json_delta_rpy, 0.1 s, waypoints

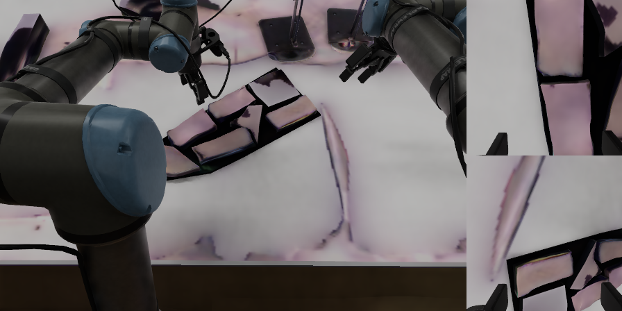R 627 -304 202, -16 48 -86, -42 76 50, 87. L 647 128 131, 0 -1 -100, -83 -55 0, 87. Camera 1 -1 862, 51 1 -86, 1 -100 -1

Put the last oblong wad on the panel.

{"done": true}
